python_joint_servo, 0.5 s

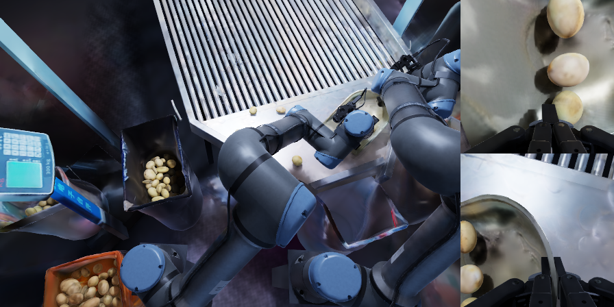R joints -109 -121 -91 -48 107 -55, 639 -530 101, 26 22 -94, 60 -80 -2, 7. L joints -134 -137 -80 -19 87 -86, 510 -458 62, 36 -44 -82, 53 -63 57, 0. Camera -17 18 1014, 40 2 -92, 4 -100 0
right.servo_j([-1.901, -2.103, -1.582, -0.843, 1.873, -0.968])
right.gripper.move(0.007)
left.servo_j([-2.343, -2.395, -1.390, -0.326, 1.517, -1.501])
left.gripper.move(0.000)

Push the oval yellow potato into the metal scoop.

right.servo_j([-1.911, -2.105, -1.535, -0.925, 1.898, -0.973])
right.gripper.move(0.000)
left.servo_j([-2.341, -2.346, -1.432, -0.333, 1.516, -1.499])
